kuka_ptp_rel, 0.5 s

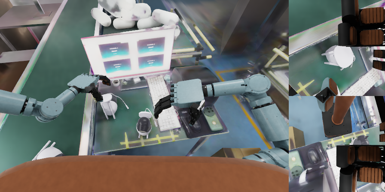R joints 137 -93 72 67 -107 76 -60, 348 -133 276, -18 -24 -95, -50 -81 30, 122, tips -78 -50 122, -115 -188 106, -89 -199 102, -14 -81 61, 5 -92 52. L joints -152 -58 -148 -89 -132 -59 39, 526 248 202, -17 -17 -97, 98 2 -18, 104, tips -77 61 116, -100 178 110, -76 190 106, -12 82 60, 8 91 52. Torso joints 191. Base. Camera 62 3 775, 62 2 -79, 1 -100 -1

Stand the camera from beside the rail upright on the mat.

R: GRIP(123.3)
L: PTP_REL {A1 0.07, A2 0.32, A3 -0.26, A4 1.01, A5 0.65, A6 0.95, A7 -0.86}
L: GRIP(103.9)
